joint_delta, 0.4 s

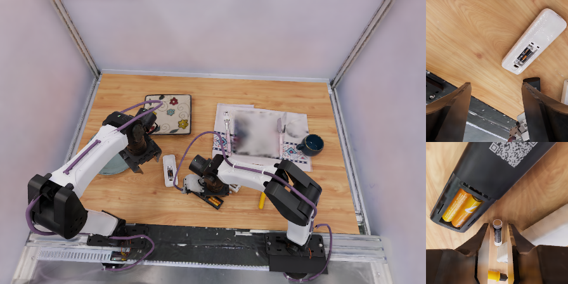R joints 59 108 67 -47 -3 -36, 173 -53 13, -1 5 -100, 100 9 0, 16. L joints -21 83 69 -72 -9 -66, 224 213 136, 11 12 -99, 71 -70 -1, 58. Camera -106 -17 937, 47 1 -88, 4 -100 1

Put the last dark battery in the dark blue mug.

R498500495501501498484 L500500500500500500499
